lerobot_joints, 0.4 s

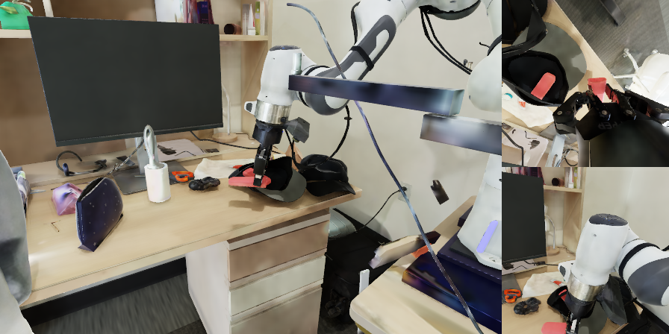R joints -45 42 65 -131 -65 144 29, 498 225 104, 13 10 -99, -62 79 0, 36. Camera -75 752 446, 70 -61 -37, -65 -76 0
{"j1.pos": -44.9, "j2.pos": 41.6, "j3.pos": 64.5, "j4.pos": -130.8, "j5.pos": -64.9, "j6.pos": 143.9, "j7.pos": 29.5, "grip.pos": 42}

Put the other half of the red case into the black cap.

{"j1.pos": -45.4, "j2.pos": 33.5, "j3.pos": 62.6, "j4.pos": -131.0, "j5.pos": -60.5, "j6.pos": 140.0, "j7.pos": 46.3, "grip.pos": 0}
